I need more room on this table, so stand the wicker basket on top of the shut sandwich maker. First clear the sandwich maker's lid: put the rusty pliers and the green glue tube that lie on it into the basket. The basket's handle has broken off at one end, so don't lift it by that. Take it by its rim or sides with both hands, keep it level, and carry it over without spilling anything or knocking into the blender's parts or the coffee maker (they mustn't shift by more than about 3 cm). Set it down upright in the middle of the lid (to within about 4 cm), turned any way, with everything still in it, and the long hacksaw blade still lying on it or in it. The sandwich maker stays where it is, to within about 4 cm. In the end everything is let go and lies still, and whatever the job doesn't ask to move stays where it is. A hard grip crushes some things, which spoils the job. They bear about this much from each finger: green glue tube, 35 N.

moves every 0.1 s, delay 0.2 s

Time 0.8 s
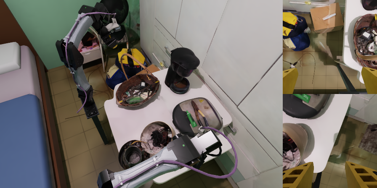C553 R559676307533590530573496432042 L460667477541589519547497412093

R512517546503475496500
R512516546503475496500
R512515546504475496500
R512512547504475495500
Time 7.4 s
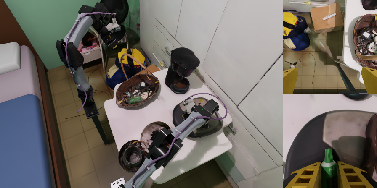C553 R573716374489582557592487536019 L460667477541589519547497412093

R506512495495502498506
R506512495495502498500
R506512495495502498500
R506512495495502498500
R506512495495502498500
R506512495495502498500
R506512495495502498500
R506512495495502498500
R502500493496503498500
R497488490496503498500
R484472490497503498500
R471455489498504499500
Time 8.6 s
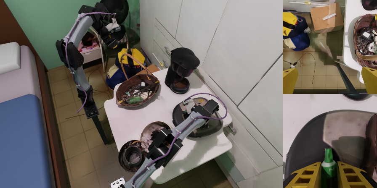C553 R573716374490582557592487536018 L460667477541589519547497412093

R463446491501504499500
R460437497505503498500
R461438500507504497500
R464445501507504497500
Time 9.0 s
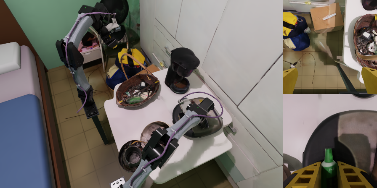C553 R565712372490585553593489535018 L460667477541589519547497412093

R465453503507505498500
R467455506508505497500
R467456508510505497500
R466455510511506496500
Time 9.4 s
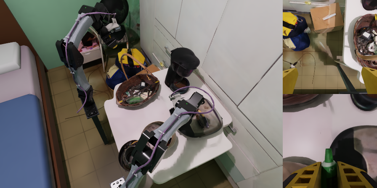C553 R552702372490584554594490533018 L460667477541589519547497412093

R466456512511506496500
R466457514512506496500
R467460516512507496500
R468463516512507496500
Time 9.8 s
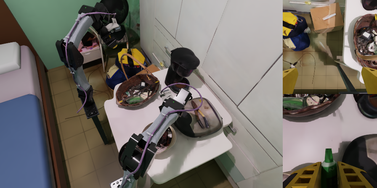C553 R538697374491582556595489531018 L460667477541589519547497412093

R469464518512508496500
R470465520512508496500
R471467523513508497500
R472469524513509497500
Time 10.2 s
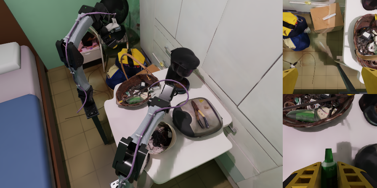C553 R524695378493581558595488528018 L460667477541589519547497412093

R474471526513509497500
R475471529513509497500
R477472532514509498500
R479477535513510499500
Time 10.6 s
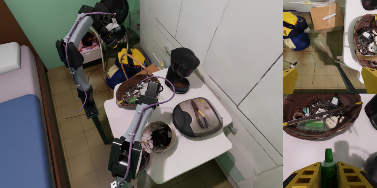C553 R512695384495580560596487525018 L460667477541589519547497412093

R482483538512510499500
R483488542511510500500
R485488545511510500500
R487483548513509500500
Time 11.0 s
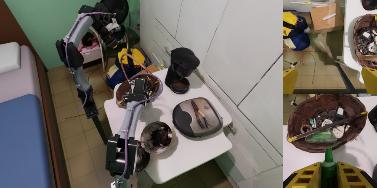C553 R501696391498578563597487520018 L460667477541589519547497412093

R489481549514509500500
R490483550514509500500
R491487549513509501500
R491489549512509501500
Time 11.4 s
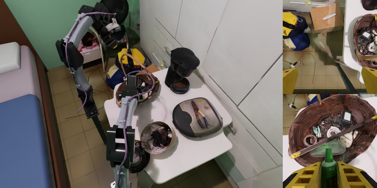C553 R494702402500577564598487515018 L460667477541589519547497412093

R492492548512508501500
R494492548512508501500
R495494547512508502500
R497496548511508502500
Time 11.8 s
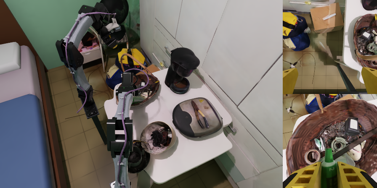C553 R489709413502576564599489510018 L460667477541589519547497412093

R498498546510507502500
R498501544510507502500
R499503537508506502500
R500502531506506501500
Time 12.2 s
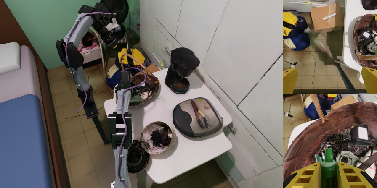C553 R486717424504575566599491505018 L460667477541589519547497412093

R501502526505505501500
R502500516503504500500
R503503508501504500500
R503499507501503500500
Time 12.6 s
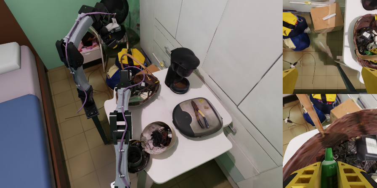C553 R485721433505573569600492502018 L460667477541589519547497412093

R503494510503503500500
R503491511504503500500
R503492510503503500500
R503492509503503500500
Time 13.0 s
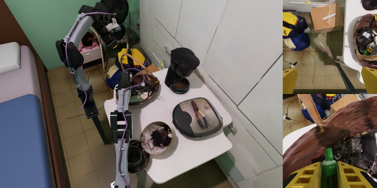C553 R485728433505575566600493501018 L460667477541589519547497412093

R504493509503503499500
R504493508502502499500
R504492508502502499500
R503492506502502499500
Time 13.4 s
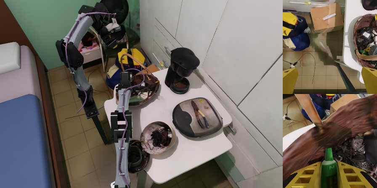C553 R485729435505576565600493500018 L460667477541589519547497412093

R503493504502502499500
R503493503502502499500
R503493503502502499500
R504493503502502499500
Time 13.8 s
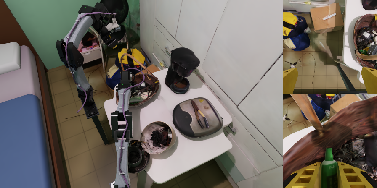C553 R485729436505575566600493500018 L460667477541589519547497412093

R503493503
R502493503
R502493503
R501494503
R500496502
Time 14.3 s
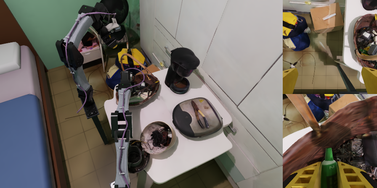C553 R486729436507575566600492499018 L460667477541589519547497412093

R500498501
hold
hold
hold
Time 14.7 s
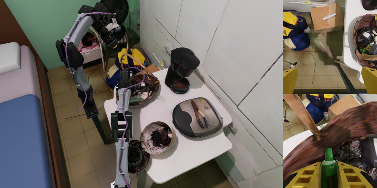C553 R486727436507574567600492498018 L460667477541589519547497412093

R500500500500500500514
R500500500500500500514
R500500500500500500509
hold
hold
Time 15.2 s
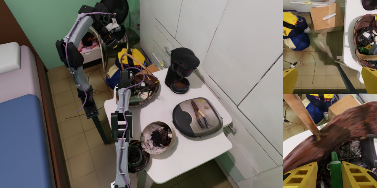C553 R486727436507574567600492498031 L460667477541589519547497412093

hold
R501486494502500500500
R502471487504499500500
R506459476507499499500
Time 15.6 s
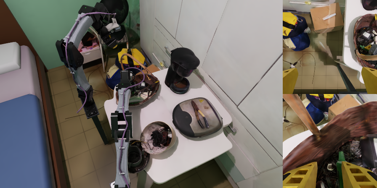C553 R486727436507574567600492498032 L460667477541589519547497412093

R509438470511498498500
R512432471515497497500
R513429477518497497500
R517435477518497497500
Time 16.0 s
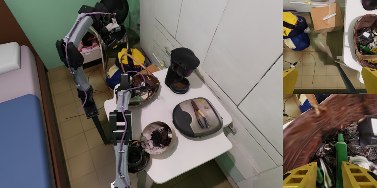C553 R486726426507577563600491499032 L460667477541589519547497412093

R520444475516496497500
R521451471515496497500
R520453470515495496500
R520453470515494497500
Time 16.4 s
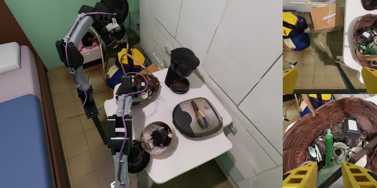C553 R491714416509571570599489498032 L460667477541589519547497412093

R519452471515493497500
R521453472514493497500
R522456471514493497500
R523460470513493497500
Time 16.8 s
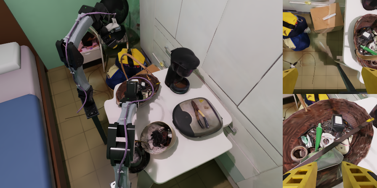C553 R499708404510567574599487499032 L460667477541589519547497412093

R524463470512492498500
R525465471511492498540
R526466473511492498540
R527469474510491498527
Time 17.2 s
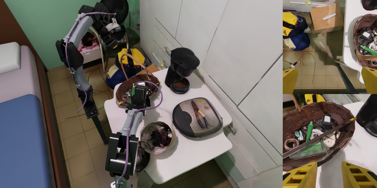C553 R507702396509563577599486500032 L460667477541589519547497412093

R527471475509491498508
R528475477508491498500
R527479477506491499500
R527482478505490499500
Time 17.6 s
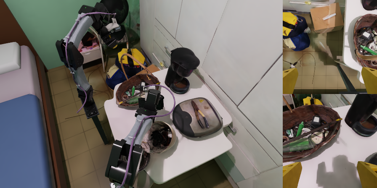C553 R522696388508559580599486500078 L460667477541589519547497412093

R527483479504490500500
R529482483504490500500
R530483488503490500500
R530491491502490501500
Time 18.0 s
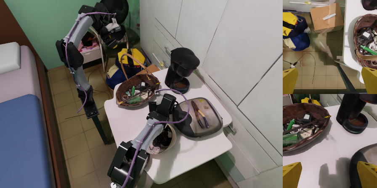C553 R535694382507558581599487501078 L460667477541589519547497412093

R529500491500490502500
R529504490499490503500
R530502491499491503500
R530501492500491503500
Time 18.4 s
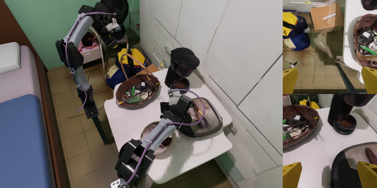C553 R550692379505557582599487503078 L460667477541589519547497412093

R529502492500491503500
R529505492499491504500
R528507493499491505500
R528508493499492505500
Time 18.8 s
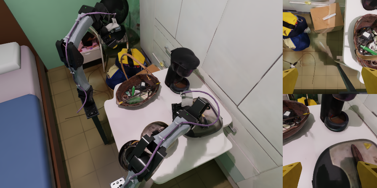C553 R565694378502558581599488506078 L460667477541589519547497412093

R527509493499492505500
R513506493499493505500
R509507494499493505500
R507507495499493505500
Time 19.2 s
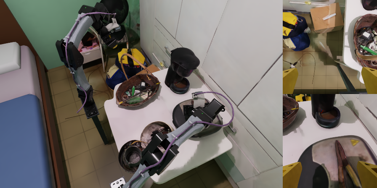C553 R578696378500560580599489508078 L460667477541589519547497412093

R511506497501493504500
R506506495500494505500
R502508494500495506500
R499506497501495505500
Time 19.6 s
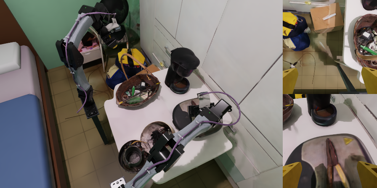C553 R586699378498561579599490510078 L460667477541589519547497412093

R498506499501495505500
R499506499501495504500
R499505498502495504500
R499505497502496504500
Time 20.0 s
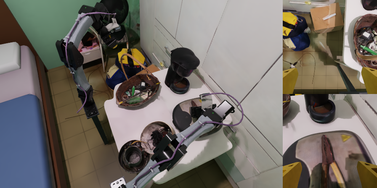C553 R588701378497562578599492511078 L460667477541589519547497412093

R499504497502496504500
R500503498502496504500
R497501497502496504500
R494501496502496504500
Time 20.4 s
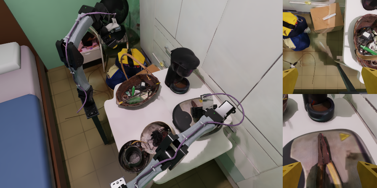C553 R590704379496563578599492511078 L460667477541589519547497412093

R493500495502496504500
R493499496502496504500
R493499496502496504500
R493499496502496504500
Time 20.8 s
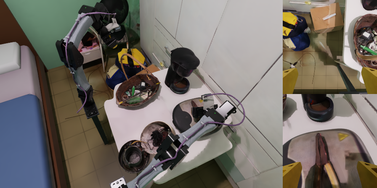C553 R591704379496563577599492512078 L460667477541589519547497412093

R495499497502497503500
R496499498502497502500
R497500500
R498500501
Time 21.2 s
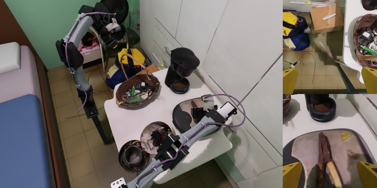C553 R590704378492562578599495514078 L460667477541589519547497412093

hold
hold
hold
hold
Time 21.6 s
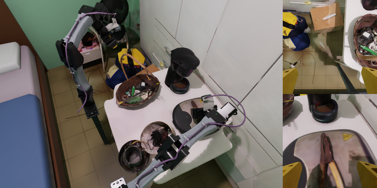C553 R589704378490561579599496516078 L460667477541589519547497412093

hold
hold
hold
hold
hold
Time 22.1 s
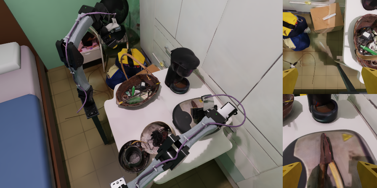C553 R589704379490561579599495516078 L460667477541589519547497412093

R498511505499498499500
R496519510499495497500
R497521510499495497500
R497520511500496497500
R497514513501497497500
R498506512501498496500
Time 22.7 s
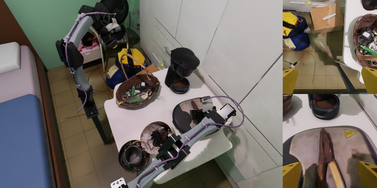C553 R590709379489562578598496518078 L460667477541589519547497412093

R499509512501499497500
R500512511
R501512511
R501512510
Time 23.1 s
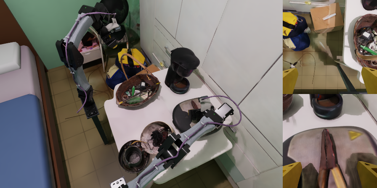C553 R588712381487562577598496520078 L460667477541589519547497412093

R501513508
R501514506
R501515504
R501516504
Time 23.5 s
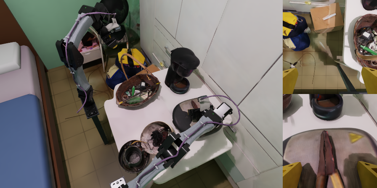C553 R588713383487562578598494521078 L460667477541589519547497412093

R501513504499501499460
R501510504500501499460
R501509504499501499460
R500509503499501499460
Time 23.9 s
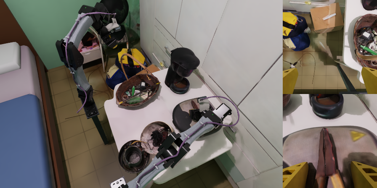C553 R588715383487562578598494521049 L460667477541589519547497412093

R500511501498502500466
R500511502498501500466
R500511501497502500466
R500511500497502500490
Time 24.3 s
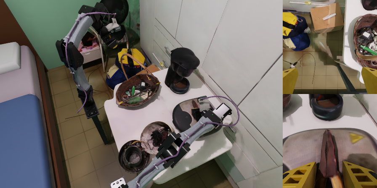C553 R588714384487560579597493521034 L460667477541589519547497412093

R500511500497502500490
R499511500497501500490
R499511500497501500490
R499511499497501500490
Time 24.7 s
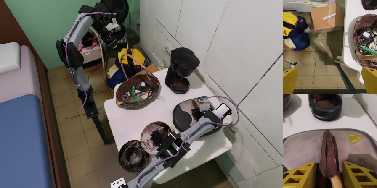C553 R589714384488560579598493521034 L460667477541589519547497412093

R499511499497501500490
R498511499497500500490
R498511499497500501490
R498511499496500500490
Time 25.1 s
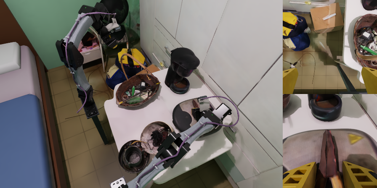C553 R589714384488559580598492520034 L460667477541589519547497412093

R499497499498501498490
R499483499500501496490
R490464498502502494490
R482446497503503491490
R471438496504504492490
R468429499507505490490
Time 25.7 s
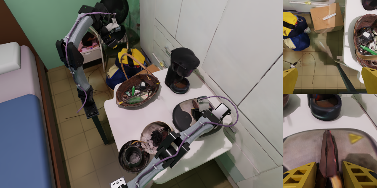C553 R588714384489560579598491520034 L460667477541589519547497412093

R481428504510503489490
R497427507513502487490
R497425508515503486490
R484428503513505488490
